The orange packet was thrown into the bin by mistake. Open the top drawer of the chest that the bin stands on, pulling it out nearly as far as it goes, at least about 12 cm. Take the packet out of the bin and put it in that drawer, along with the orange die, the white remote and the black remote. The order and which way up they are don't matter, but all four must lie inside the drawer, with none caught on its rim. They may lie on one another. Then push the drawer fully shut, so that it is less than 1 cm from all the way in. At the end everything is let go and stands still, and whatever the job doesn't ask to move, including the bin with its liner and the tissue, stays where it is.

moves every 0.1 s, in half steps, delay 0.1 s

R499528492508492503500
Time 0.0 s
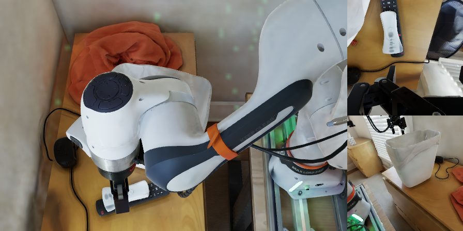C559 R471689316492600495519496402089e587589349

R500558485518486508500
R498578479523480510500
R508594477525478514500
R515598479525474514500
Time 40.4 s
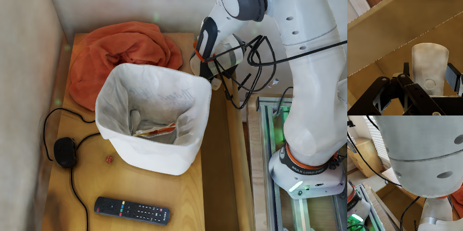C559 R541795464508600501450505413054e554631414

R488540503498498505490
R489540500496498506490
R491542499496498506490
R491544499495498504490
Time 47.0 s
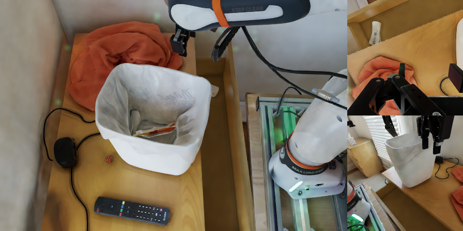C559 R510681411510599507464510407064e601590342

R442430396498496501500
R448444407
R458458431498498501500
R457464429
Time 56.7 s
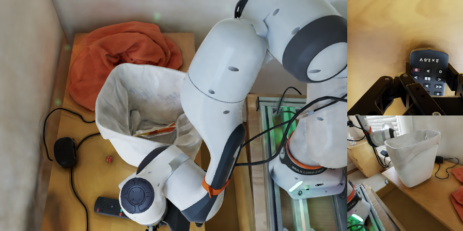C559 R491754318508599515484516403049e549601353

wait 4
R500470500
R499444498
R495396498501502502490
R491356504503502501490
R490328517507504502490
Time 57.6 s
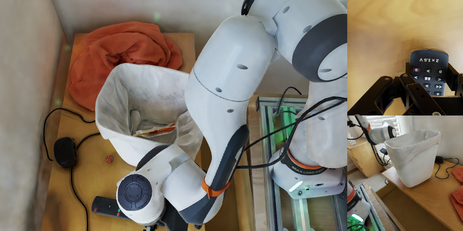C559 R489748316508599512481513403049e553599352

R489316526510506503490
R492314529510508503490
R494318528508508503490
R496322527505508502490
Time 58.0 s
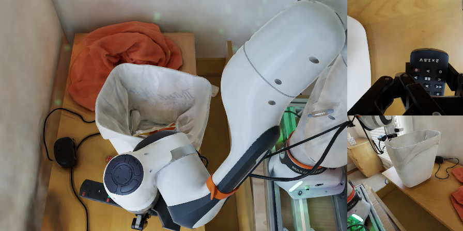C559 R485724318506599514476516404049e572592345

R497326525503510503490
R502376521500506500490
R505424513
R511468506
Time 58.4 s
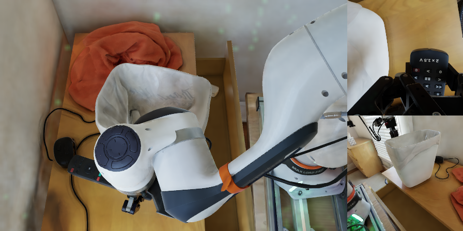C559 R483702321503599517470517406049e588590340

R512492502497498493490
R511498500497498493490
R510498498497498493490
R508496499498498494490
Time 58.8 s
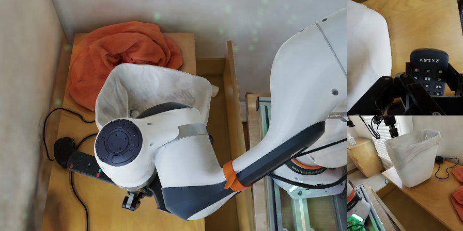C559 R484700322503599517470517406049e590590339

R504496499
R499494498
R499494496
R499496496
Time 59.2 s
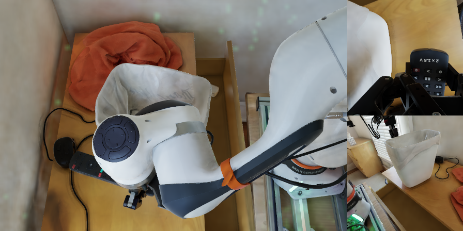C559 R485699322505599516471517406049e590590339

hold
hold
hold
hold
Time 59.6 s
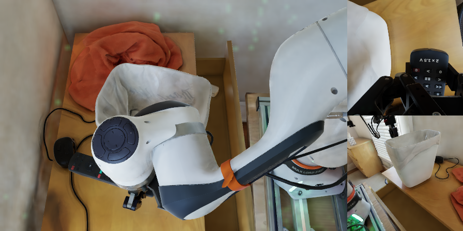C559 R484699321505599516471517406049e590590339

hold
R498454512499506503490
R496406523500510504490
R496368545498516507490
R500348565497518510490
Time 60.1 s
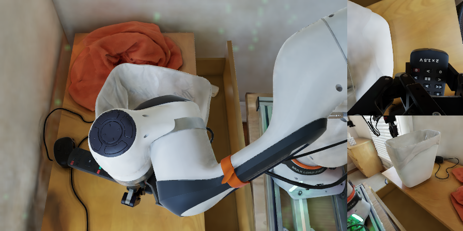C559 R484693323506599516468517407049e592590338

R513362592497522510490
R523384613495526509490
R531424617494526507490
R531454610495522504490
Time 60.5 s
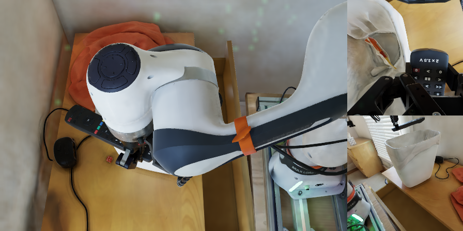C559 R485673335503599514456514411049e602592336

R530474602494520502490
R526492576496514501490
R528500575496514501490
R530504581496516501490
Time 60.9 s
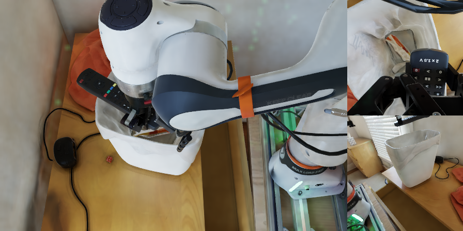C559 R489667349503599512447512416049e606592334

R534504592496518501490
R529504579496514501490
R532506582497514503490
R533508584497514503490
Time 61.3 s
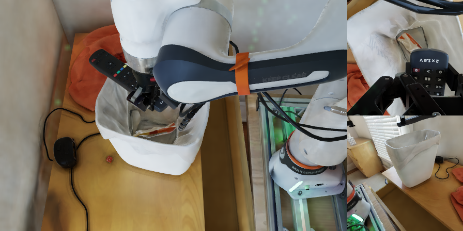C559 R492666362504599509440510421049e608593334

R537510593499516503490
R532510580499512503490
R533514584500514500490e511500511
R535518587500514500490
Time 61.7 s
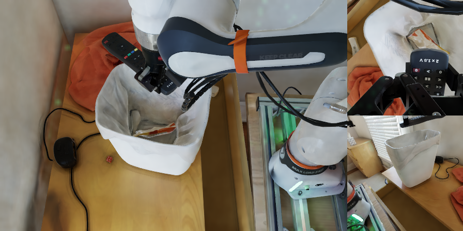C559 R497666372504600507434508426049e609593334

R538522597502516499490
R531520584503512501490
R532526586503514501490
R533530588503514503490
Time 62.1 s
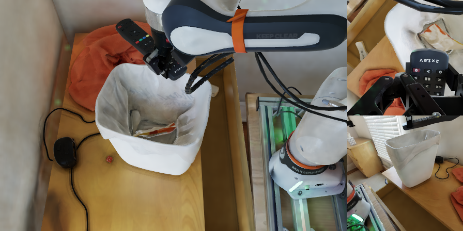C559 R501667382505600505428507431049e609593335

R534536598503516503490
R529534585505512502490
R531540584505512502490
R531546584505514502490
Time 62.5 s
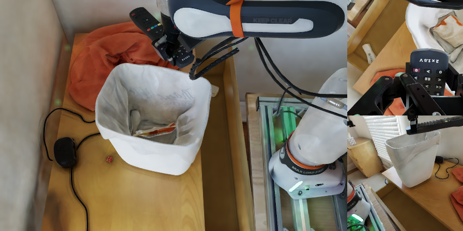C559 R506669393505600503423506437049e609593335

R534554592504516500490
R529550579503514501490
R528556577503514501490
R528564577504514500490
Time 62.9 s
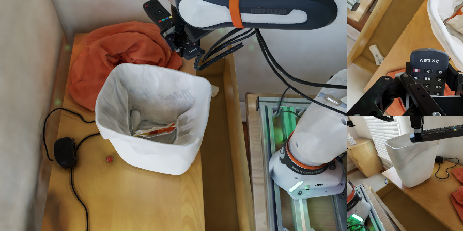C559 R511674404504600502417505445049e607592335

R533572584504516500490
R528564571504512500490
R531570567504514499490
R530574566504514499490
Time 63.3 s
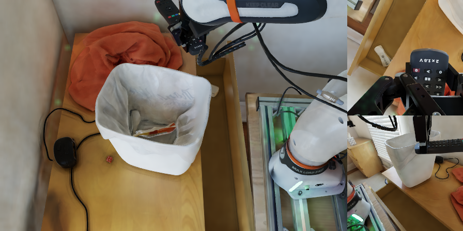C559 R515681412504600502413505451049e605592337

R533584568506516498490
R529574557506514498490
R531580557506516498490
R530582555506518498490
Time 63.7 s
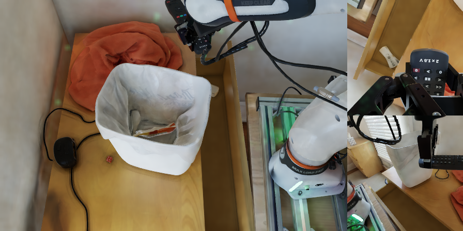C559 R520689419505600502410505457049e602591340

R534590558506520500490
R530580548504516499490
R532582548504516499490
R534584549504516499490
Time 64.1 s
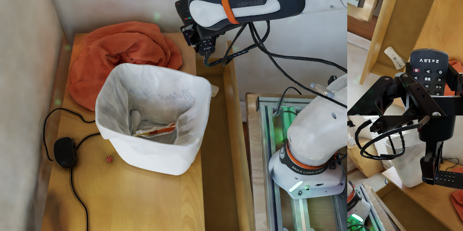C559 R524698426504600501407505464049e598590343

R538592554504518499490
R535580544504514499490
R537582544504514499490
R537584545504514499490
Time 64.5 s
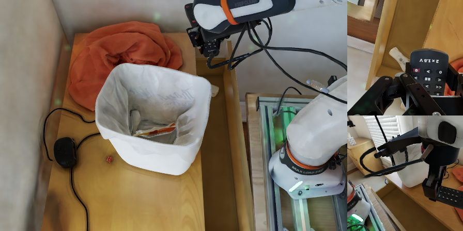C559 R529708432504600500404504471049e594589349

R541592548504516499490
R535580540504514499490
R534586538502512499490
R534592536502512499490
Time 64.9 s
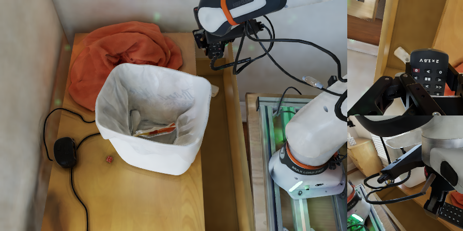C559 R534719439503600500402503479049e589589356

R534600536502512499490
R531588529502510499490
R523594521501506497490
R516600513
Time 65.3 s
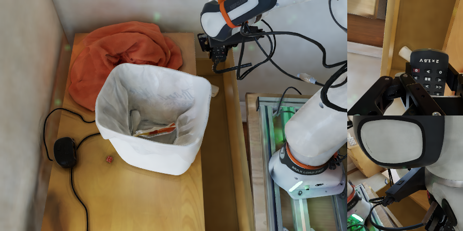C559 R538729443503600500401503485049e584590365

R513604510502502499490
R517612506499500498490
R524616501
R524604501
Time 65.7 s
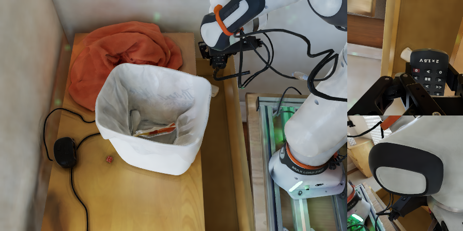C559 R540742444503600499401503486049e578593374

R526604500499496496490
R528606500499496496490
R524596501499494496490
R520600501496490495490
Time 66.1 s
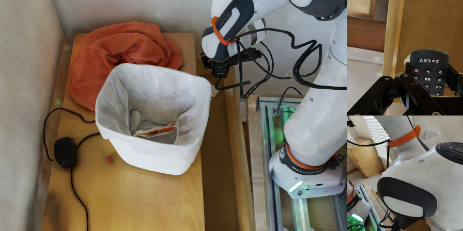C559 R543755444504600498401504485049e572598384

R514606503491486495490
R508596503491486495490
R503584501484476493490e451558567
R499572498477468490490e457556560
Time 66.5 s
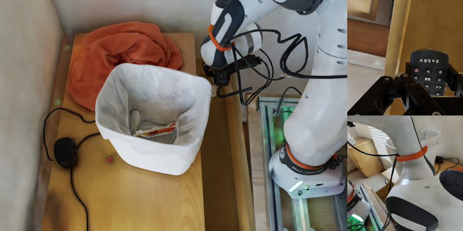C559 R545766444507599493402506479049e567604393

R500554494472458489490
R499542492470454490490
R504532494474450493490
R510528494476446494490
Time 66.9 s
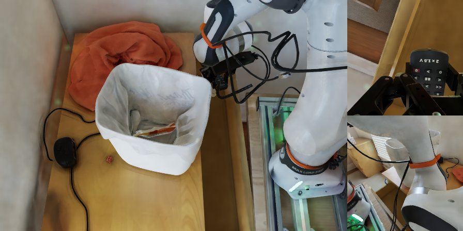C559 R544770443512598483408505462049e564608398

R516528496481442497490
R515530494484440498490
R513542495490440502490
R510554494493440505490
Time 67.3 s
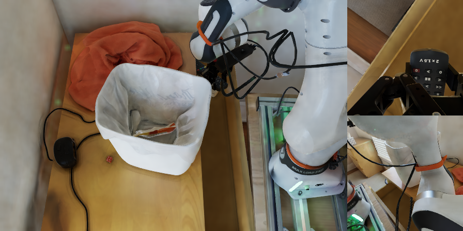C559 R544772444517596479421500439049e563611401

R502578495504446509490
R493598498512450515490
R493586494511464513490
R493592488511472513490
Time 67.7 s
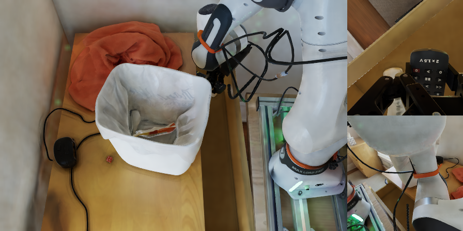C559 R543780445516597485438498421049e562616405

R493586488514478514490
R494576490513480512490
R497572486513484510490
R503564486511486506490
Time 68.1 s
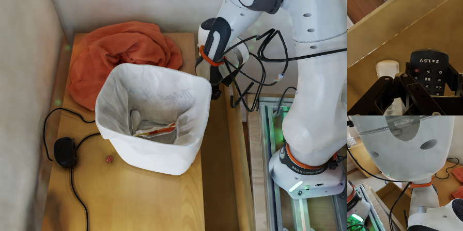C559 R540790445510599492445498416049e559623411

R505556490510488505490
R505550490510488503490
R505538491507490502490
R506534493506490500490
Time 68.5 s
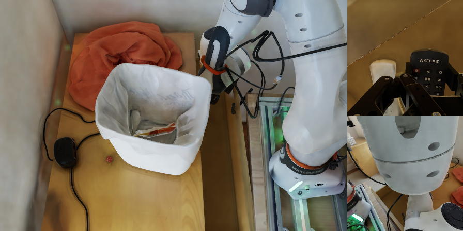C559 R539797445506600496448500415049e557628413

R506532493506490500490
R506534493506490500490
R506536493506490500490
R505538491506490500490
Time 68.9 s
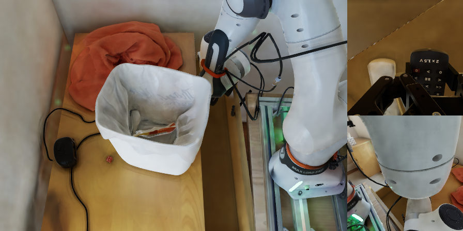C559 R538798445505600497448500414049e555631414

R507532491506490500490
R509526490506490498490
R512520491504492499516
R512516491503492497516
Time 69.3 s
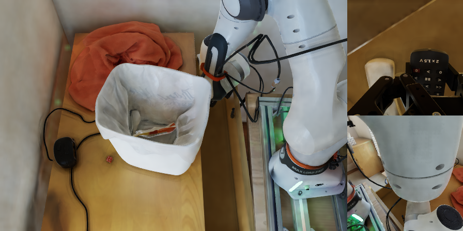C559 R538801445504600499449501414049e554633415

R512514491503492497516
R513514490503492497510
R510514487501494497500
R507512486
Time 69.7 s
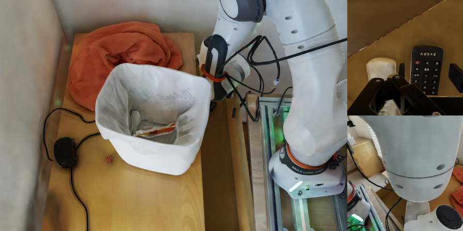C559 R538802445505600500452503412065e553634415

R505508490
R504502494
R501496497
R500494500
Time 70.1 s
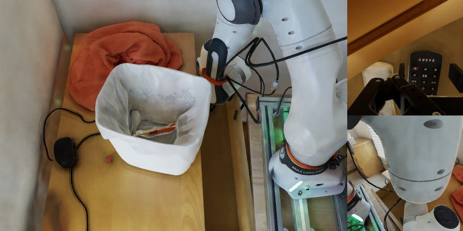C559 R539804444506600500453503412065e552635415

R499494498
R499494498
R499494498
R499494498
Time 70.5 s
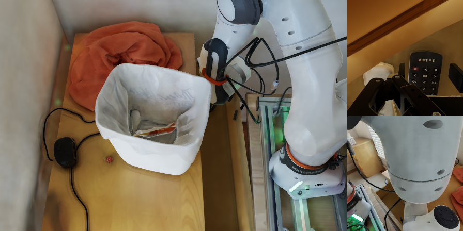C559 R539804444506600500452503412065e552635415

R499494498
R499494498
R500496500
hold
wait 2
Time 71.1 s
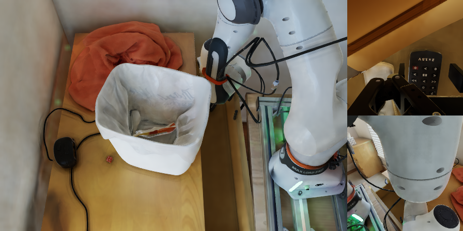C559 R539803444506600500452503412065e552634414

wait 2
R502458499
R502414499
R504374499
R507348495
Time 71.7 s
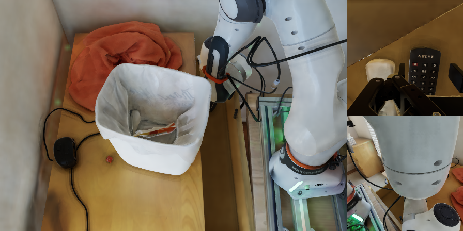C559 R539797445505600501452503412065e555628411

R508330493498500501500
R510324487497500503500
R509322486
R507322486497498503500
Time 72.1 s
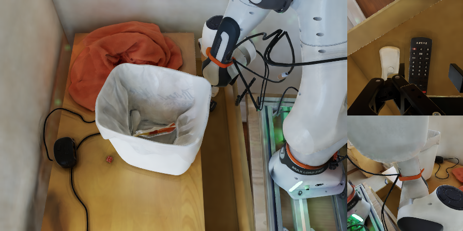C559 R538774446504600501451503413065e564611400

R481332486500502500500
R451342485503506497500
R417358481504512494500
R394370477506516493500
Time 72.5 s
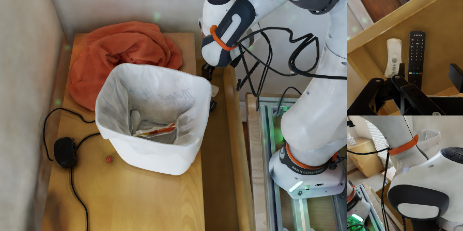C559 R536753446506600502450505414065e573598386

R376382476506520493500
R367390479506522493500
R364396483504522494500
R362398483504524494500
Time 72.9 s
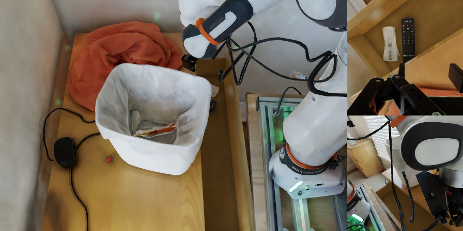C559 R520735442510599506443511419065e574593373

R363402479504524494494
R360404473503524497494
R359410465503522497494
R357412460504522499500
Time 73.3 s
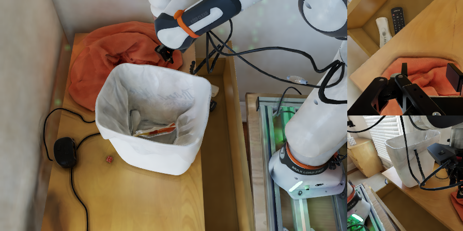C559 R500719437514599509433516427059e572593369

R369428457504522499500
R382446456502520499500
R392462461502518499500
R416480473500512500500
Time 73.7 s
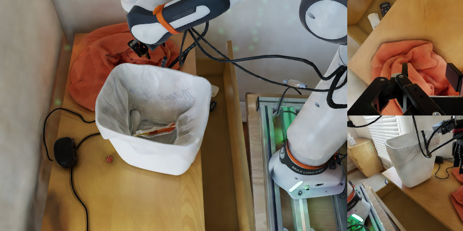C559 R486708431514598512427518434057e570593367

R415484471502512499500
R413484465504514499500
R405480456504514499500
R416486460502512499500
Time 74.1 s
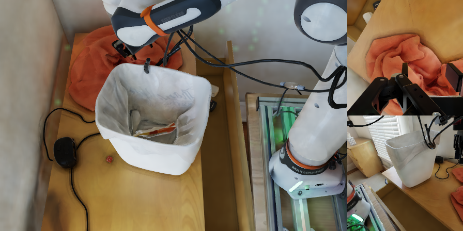C559 R476704426515598514422521440057e567594368

R414488457504512499494
R413492453506514500494
R405492445506516500500
R419496452504512499500
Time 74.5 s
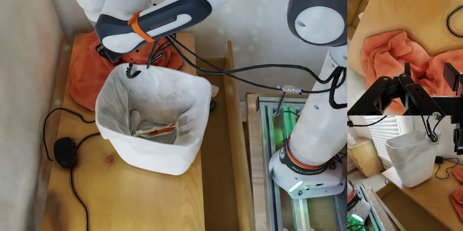C559 R467700420515597518419523447051e563596368

R417500449504512500500
R416502445506514500500
R410502436507516502500
R422504445504512500500
